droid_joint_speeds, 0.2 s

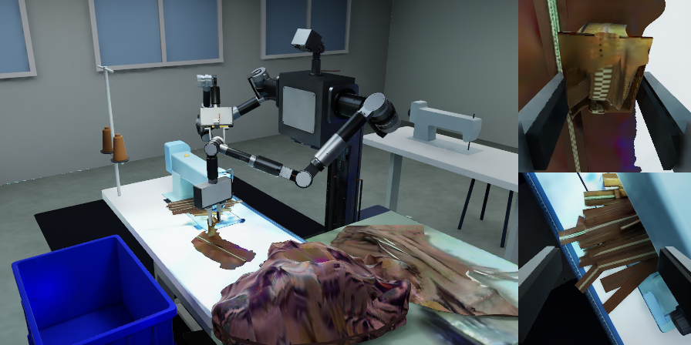R joints 150 -67 -108 -115 77 130 3, 372 -231 279, 17 34 -92, 88 -47 -1, 51. L joints -134 -103 133 -67 -21 108 33, 588 119 86, 0 1 -100, -99 -17 0, 31. Camera 1343 1538 869, -53 -78 -34, -83 56 0

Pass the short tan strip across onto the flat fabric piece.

[0.00, 0.00, 0.00, 0.00, 0.00, 0.00, 0.00, 0.40, 0.01, 0.17, 0.17, -0.10, -0.16, -0.03, -0.09, 1.00]
